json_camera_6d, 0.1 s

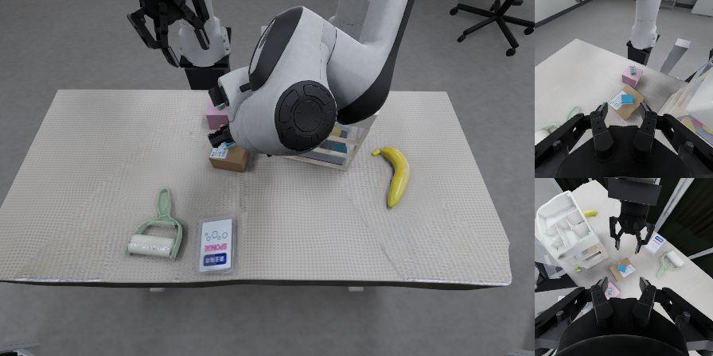R -153 -247 512, 29 67 68, -71 63 -32, 62. L -73 -106 575, -34 -13 93, 86 -43 26, 62. Camera 659, 0 -45 -89
{"right": {"position": [-0.153, -0.247, 0.512], "rotation": [0.643, 0.391, -0.659, -0.709, 0.629, -0.319], "gripper": 0.062}, "left": {"position": [-0.073, -0.106, 0.575], "rotation": [-0.370, -0.891, -0.262, 0.863, -0.434, 0.259], "gripper": 0.062}}

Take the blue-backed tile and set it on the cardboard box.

{"right": {"position": [-0.153, -0.248, 0.512], "rotation": [0.643, 0.391, -0.659, -0.709, 0.629, -0.319], "gripper": 0.062}, "left": {"position": [-0.065, -0.106, 0.575], "rotation": [-0.398, -0.884, -0.245, 0.863, -0.451, 0.227], "gripper": 0.062}}
